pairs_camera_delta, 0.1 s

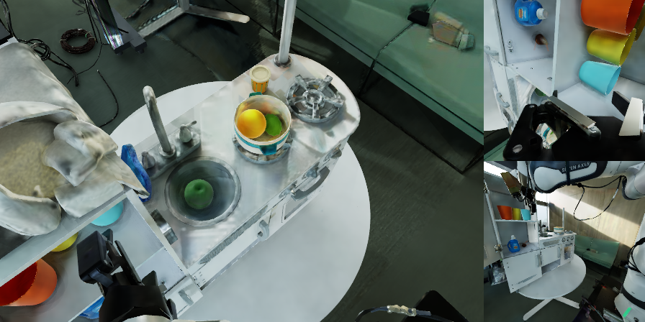R -156 128 494, -34 -32 89, -51 -73 -46, 89. Camera 1177, 0 -46 -89

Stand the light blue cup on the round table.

position x=-11 y=-18 z=+16 rotation rx=-0.3 ry=-0.2 rz=-0.3 grip=-1
